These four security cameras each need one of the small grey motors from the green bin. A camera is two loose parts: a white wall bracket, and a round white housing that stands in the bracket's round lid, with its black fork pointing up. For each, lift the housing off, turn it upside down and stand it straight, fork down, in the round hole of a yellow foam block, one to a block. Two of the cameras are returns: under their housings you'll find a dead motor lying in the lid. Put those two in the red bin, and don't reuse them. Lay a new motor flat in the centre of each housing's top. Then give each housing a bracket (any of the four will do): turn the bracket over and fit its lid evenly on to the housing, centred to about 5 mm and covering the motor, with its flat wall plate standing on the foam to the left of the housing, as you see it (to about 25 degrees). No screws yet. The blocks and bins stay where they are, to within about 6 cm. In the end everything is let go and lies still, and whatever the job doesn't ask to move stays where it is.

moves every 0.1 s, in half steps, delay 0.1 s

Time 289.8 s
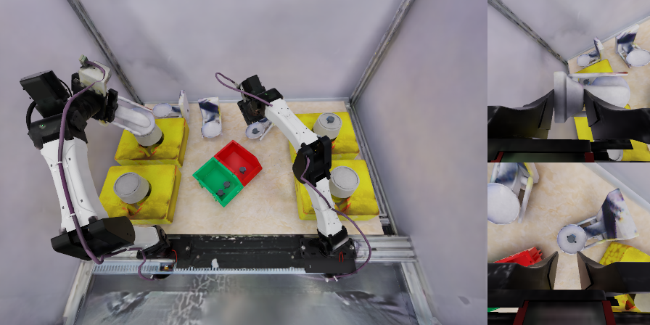C561 R503681405482581557588488546040 L385619373499540592589543482055

R532562530508504460500 L417608497461462440490
R519550525506504476500 L441620498464468441490
R512544519504504483500 L459626499466474441490
R508538514502504488500 L483614505475486454490
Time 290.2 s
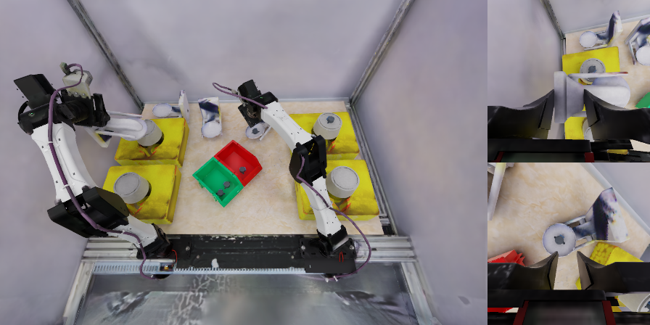C561 R507685407494580560584472546040 L369637373493560580599516497055

R506534510500506489500 L496602510485494467490
R506532509499506492500 L506562510497500482490
R506532509499506492500 L509530512507502491490
R503528507500504494500 L505504513512504497490
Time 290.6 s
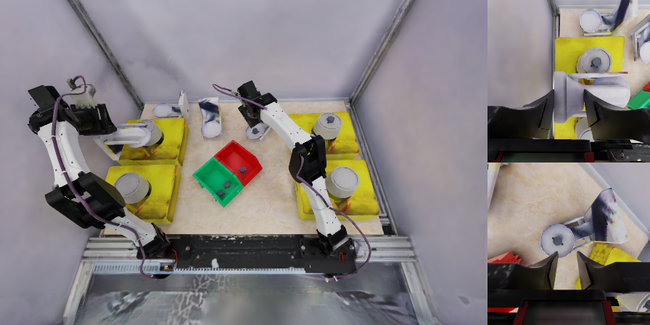C561 R508687408497580560584469545040 L366653373497570572600501503055

R500516506 L505494513512504497490
R498498505 L509490507510504498490
R498490505 L510488503507504497490
R499492503 L511492500507504495490
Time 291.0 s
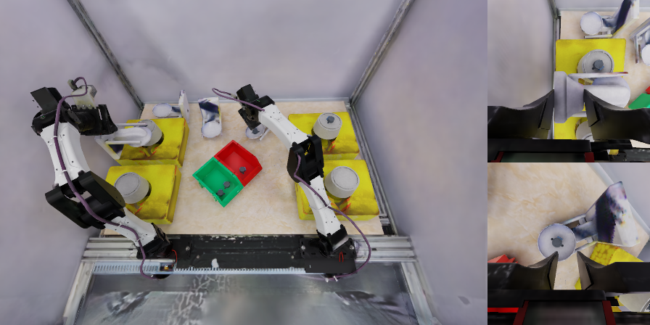C561 R508691409500580560583467545040 L366654375497568573600502503055

R499492503 L513492499505504496490
R499492503 L512492497505502496490
R500494500 L507492497
R500494500 L505490496
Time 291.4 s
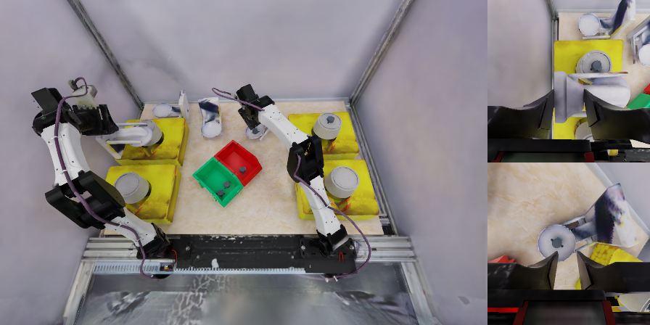C561 R508691409500580560583467544040 L367654375499567574600500502055

L503488497
L501490497
hold
hold
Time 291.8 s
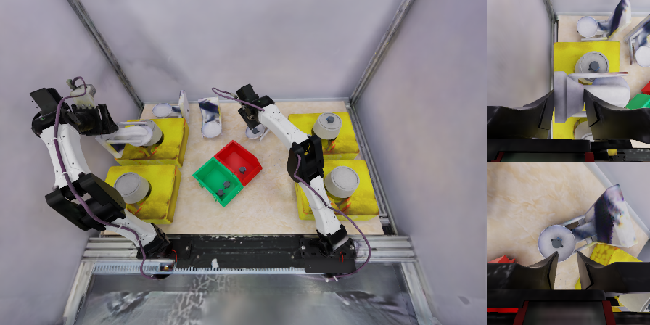C561 R508690409500580560583467544040 L367652375499566575600500501055

L498504501
L498504501
L498504501
L498504501
L498504501
L498504501
L498504501
L498504501
L498504501
L498504501
L498504501
L498504501
R491504499 L494496517501500504490
R482514498499498503500 L493486535505500507490
R480528497 L485486560506500509490
R476546499500496504500 L474484579508498510490
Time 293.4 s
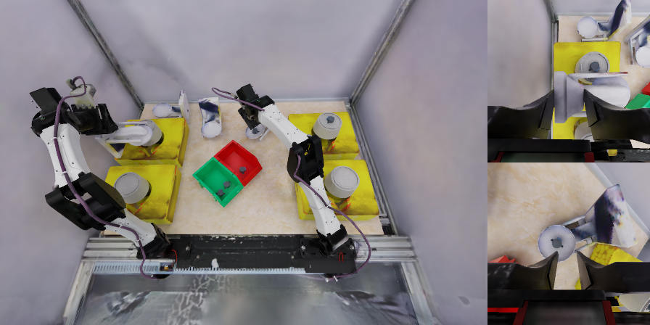C561 R508690409500580560583467544040 L366652376499566575600500502055

R480560497 L475486589508500510490
R485566495 L477490589510498509490
R487538499 L482490563507498508490
R487528505 L488488550507498508490
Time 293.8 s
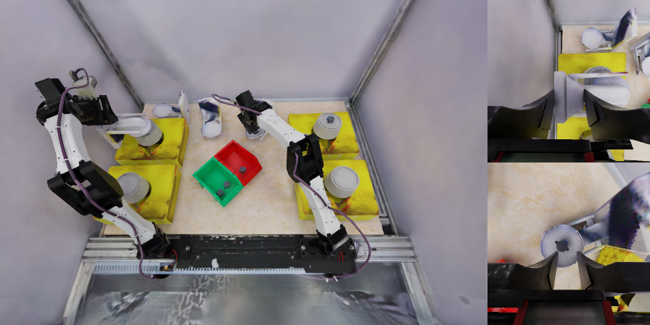C561 R507699408499581559583468546040 L363653387497564577600502502055

R489528504 L489484543507498508490
R491534499 L494492533506498504490
R492528497 L500504522503500503490
R491516499 L503508512
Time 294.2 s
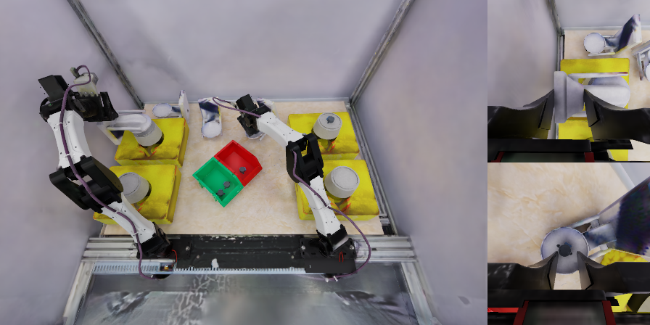C561 R506703409498580560583468546040 L361654392496563577600503502055

R492508501 L503504507
R493506499 L507504506
R494508496 L508502503501500504490
R495510493 L508500503
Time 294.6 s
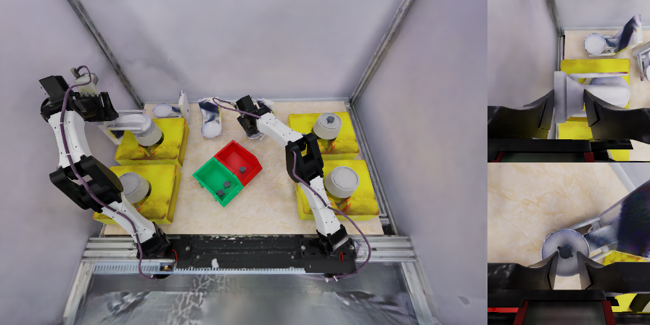C561 R506704409498579561583468545040 L361654392496563578600503502055

R495508493 L508504503
R496506495 L508498503504500505490
R497500497 L504498505506500504490
L503496503
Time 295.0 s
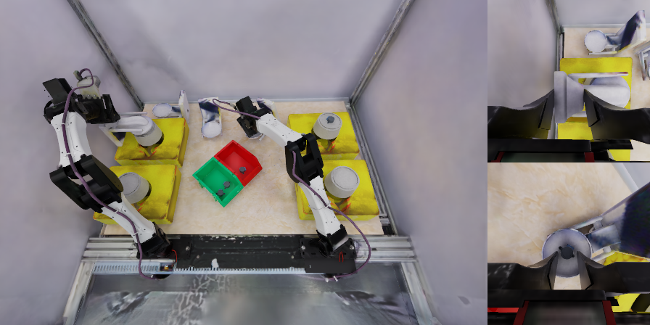C561 R505704409497580561583468546040 L361658392496564577600503502055

L501492504505500502490
L500486504
L499484503
L501484504
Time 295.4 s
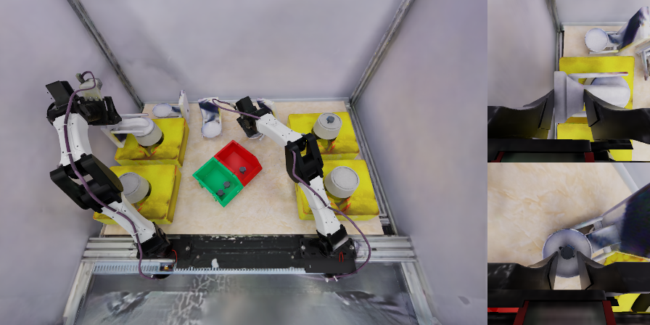C561 R505704409497580561583468546040 L361660392496564577600502503055

L503486503
L506486504
L505486502
L507486501
L505486502
L504488500
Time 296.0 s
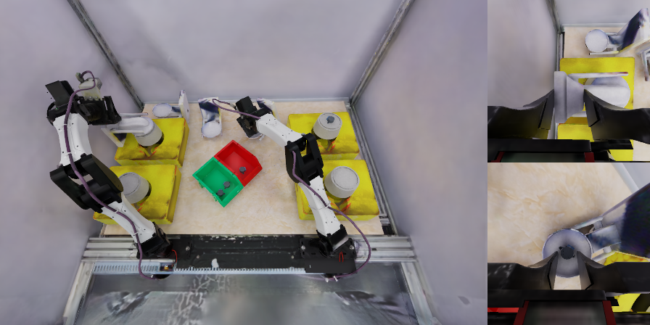C561 R505704409497579561583468545040 L361660393496564577600503503055

L504486499
L503488497
L503488497
L502492499
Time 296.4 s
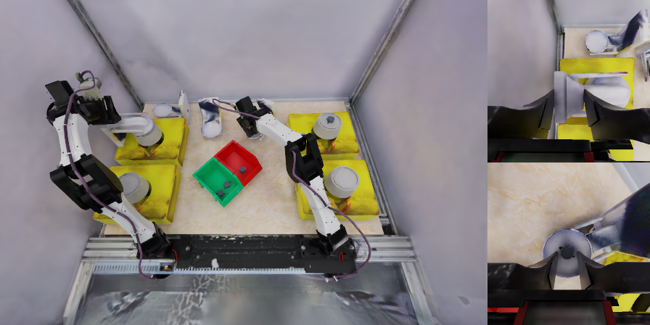C561 R505704409497579561583468545040 L361659393496563578600503503055

hold
hold
hold
hold
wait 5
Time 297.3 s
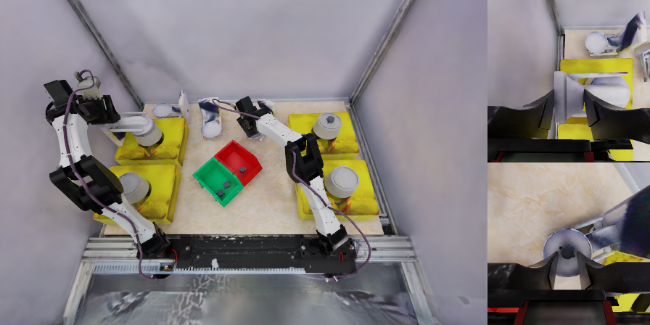C561 R505704409497580560583468546040 L361658392496562578600504503055

hold
L503502501
L506502500
L506504500
L506502500
L504502499
L504502499
L504502499
L504502499
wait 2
L502496499
L500496500
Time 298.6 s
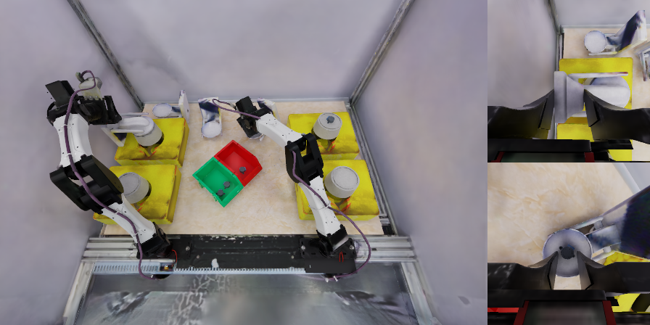C561 R505704409497580560583468546040 L362659392496563578600503502055

L500496500
L500494500
L499494498
L499494498
L499496498
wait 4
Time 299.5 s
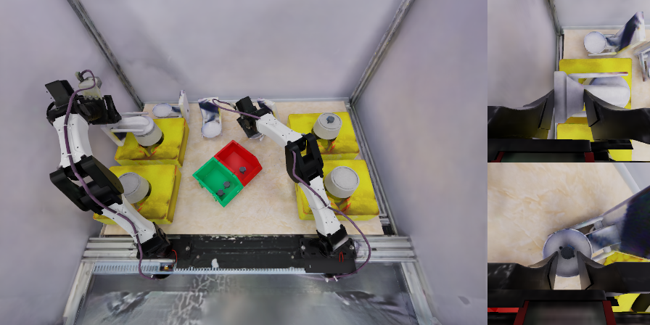C561 R505704409497580560583468546040 L362658392496562578600503502055

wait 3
L496506501497500499490
L497514503
L495518504497500497490
L495520504
L496526506494500496490
L494532507494500496490
L494532507494500496490
L494532507494500496490
L494532507493500494490
L494532507494500496490
L496530506494500496490
L495522504494500496490
L498508501
hold
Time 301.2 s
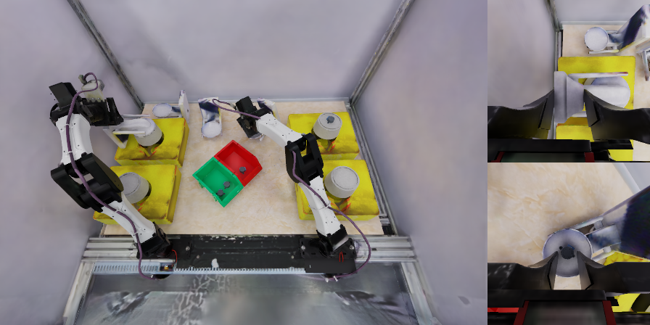C561 R505704409497580560583468546040 L361663393497565576600501502055

L502492499
L502492499
L502492499
L500494500
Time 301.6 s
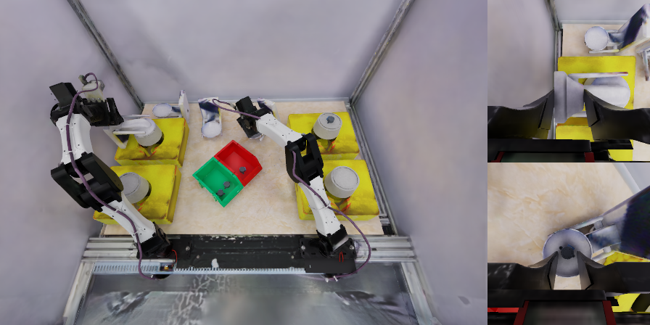C561 R505704409497580560583468546040 L361663393497565576600501502055

hold
hold
hold
hold
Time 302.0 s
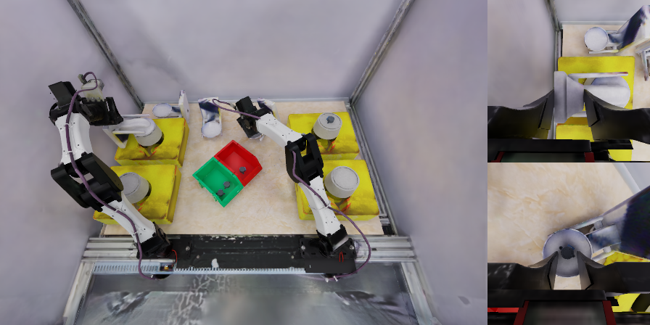C561 R505704409497580560583468546040 L361662393497565576600501502055

hold
hold
hold
L500498500503500501520
L500498500503500501520
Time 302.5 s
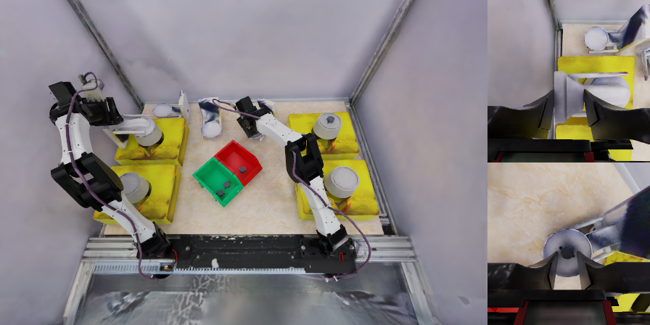C561 R505704409497580560583468546040 L361662393497565576600501502055

L500500500503500501519
hold
L503502497
L502504495
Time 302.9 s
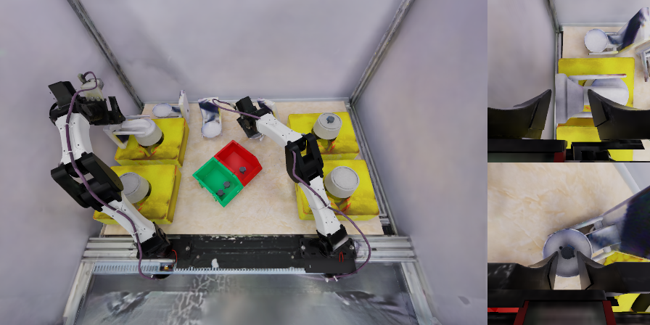C561 R505704409497580560583468546040 L361661394497564577600502502074

L504506494
L501504493
L502500495
L500492496
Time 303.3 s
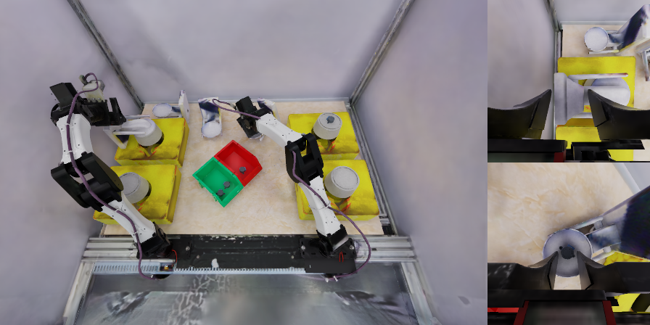C561 R505704409497580560583468546040 L361663394498565576600501502074

L501492497
L501492497
L501494497
hold
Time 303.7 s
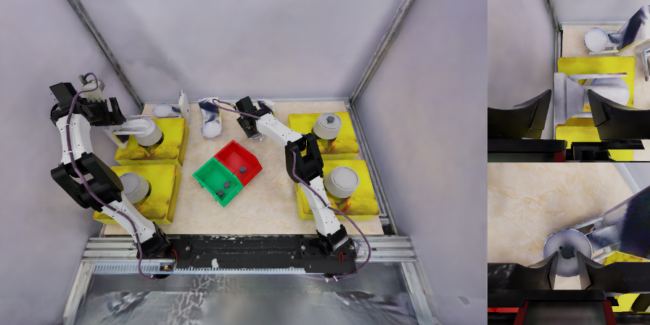C561 R505704409497580560583468546040 L362662393498564577600501502074

hold
hold
L499504498
L499504498
hold
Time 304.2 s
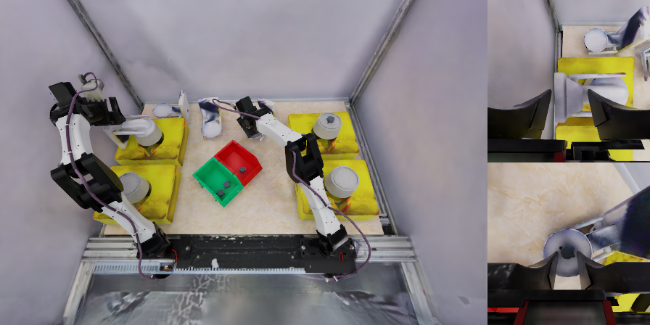C561 R505704409497580560583468546040 L362662393497564577600501502074

hold
hold
R500500500500500500460 L503464492506500504500
R500502500500500500460 L509426484513500510500
R500500500500500500474 L526400505515504511480
